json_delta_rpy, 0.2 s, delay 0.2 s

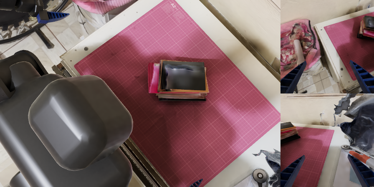R 239 -321 114, 93 25 -27, 25 -97 -2, 102. L 238 415 224, 75 -30 -60, -37 -93 0, 102. Camera 52 -209 1248, 18 22 -96, 78 -63 0

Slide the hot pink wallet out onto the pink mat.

{"right": {"position": {"x": 12.8, "y": 24.5, "z": 8.9}, "rotation": {"roll": -3.5, "pitch": 0.7, "yaw": 6.8}}, "left": {"position": {"x": 1.0, "y": -22.2, "z": -9.1}, "rotation": {"roll": -4.0, "pitch": 0.4, "yaw": 0.9}, "grip": 0.94}}
